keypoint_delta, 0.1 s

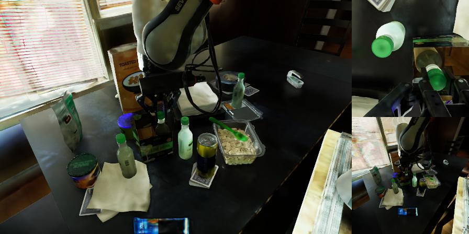R -64 396 536, 0 100 1, -95 0 -31, 25. Camera 560, -2 60 80, 100 4 0

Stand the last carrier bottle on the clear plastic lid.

R500443497478499492525499508
